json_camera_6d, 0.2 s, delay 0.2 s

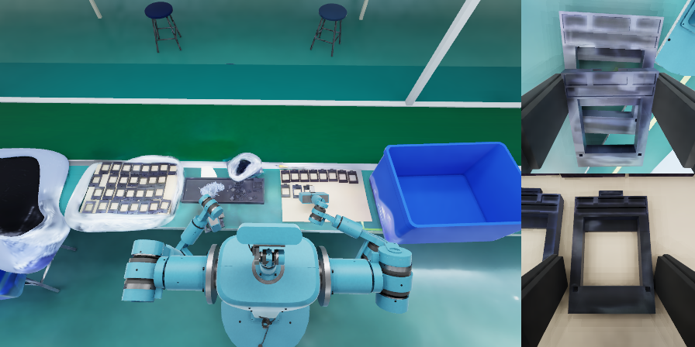R 274 117 1550, -2 -8 100, 100 -2 2, 57. L -241 267 1465, 1 51 86, 39 79 -47, 51. Camera 1403, -1 -51 -86
{"right": {"position": [0.274, 0.117, 1.550], "rotation": [-0.017, -0.997, -0.080, 1.000, -0.019, 0.020], "gripper": 0.057}, "left": {"position": [-0.241, 0.267, 1.465], "rotation": [0.920, -0.342, 0.192, 0.393, 0.790, -0.471], "gripper": 0.051}}

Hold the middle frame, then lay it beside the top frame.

{"right": {"position": [0.275, 0.114, 1.545], "rotation": [-0.017, -0.997, -0.079, 1.000, -0.018, 0.020], "gripper": 0.066}, "left": {"position": [-0.238, 0.255, 1.446], "rotation": [0.920, -0.342, 0.192, 0.392, 0.790, -0.471], "gripper": 0.040}}
